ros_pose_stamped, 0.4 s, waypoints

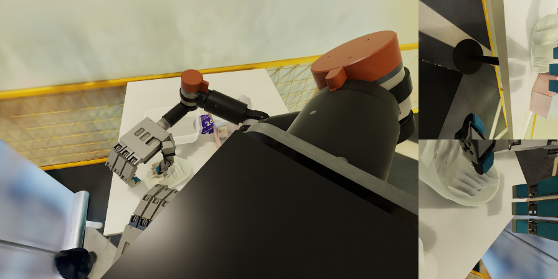R 468 -169 81, 10 10 -99, -52 -84 -14, 49, tips -99 -59 140, -108 -124 141, -80 -138 137, -53 -154 134. L 285 -91 4, -6 -48 -87, 78 -57 26, 145, tips -106 36 147, -156 203 128, -127 221 127, -100 244 120. Base. Head -52 53. Camera 104 -51 690, 38 -47 -80, -79 -62 -1
right_pose: {position: {x: 0.4684, y: -0.1687, z: 0.0812}, orientation: {x: -0.959, y: 0.275, z: -0.035, w: 0.062}}
right_gripper: {position: 0.0488}
right_thumb: {thumb_x: -0.0992, thumb_y: -0.0592, thumb_z: 0.1400}
right_index: {index_x: -0.1079, index_y: -0.1241, index_z: 0.1408}
right_middle: {middle_x: -0.0800, middle_y: -0.1383, middle_z: 0.1370}
right_ring: {ring_x: -0.0532, ring_y: -0.1539, ring_z: 0.1335}
left_pose: {position: {x: 0.2852, y: -0.0908, z: 0.0042}, orientation: {x: 0.876, y: 0.412, z: -0.134, w: 0.212}}
left_gripper: {position: 0.1450}
left_thumb: {thumb_x: -0.1064, thumb_y: 0.0361, thumb_z: 0.1469}
left_index: {index_x: -0.1557, index_y: 0.2027, index_z: 0.1284}
left_middle: {middle_x: -0.1266, middle_y: 0.2212, middle_z: 0.1266}
left_ring: {ring_x: -0.1002, ring_y: 0.2442, ring_z: 0.1204}
base: {forward: 0.0000, left: 0.0000, turn_left: 0.000}
head: {pan: -0.906, tilt: 0.929}

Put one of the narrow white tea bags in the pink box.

right_pose: {position: {x: 0.4579, y: -0.1790, z: 0.0675}, orientation: {x: -0.956, y: 0.283, z: 0.026, w: 0.077}}
right_gripper: {position: 0.0491}
right_thumb: {thumb_x: -0.0992, thumb_y: -0.0587, thumb_z: 0.1402}
right_middle: {middle_x: -0.0797, middle_y: -0.1379, middle_z: 0.1368}
right_ring: {ring_x: -0.0529, ring_y: -0.1533, ring_z: 0.1333}
left_pose: {position: {x: 0.2851, y: -0.0909, z: 0.0042}, orientation: {x: 0.876, y: 0.411, z: -0.134, w: 0.212}}
left_gripper: {position: 0.1445}
left_index: {index_x: -0.1561, index_y: 0.2033, index_z: 0.1280}
left_middle: {middle_x: -0.1269, middle_y: 0.2217, middle_z: 0.1263}
left_ring: {ring_x: -0.1000, ring_y: 0.2439, ring_z: 0.1207}
head: {pan: -0.903, tilt: 0.927}
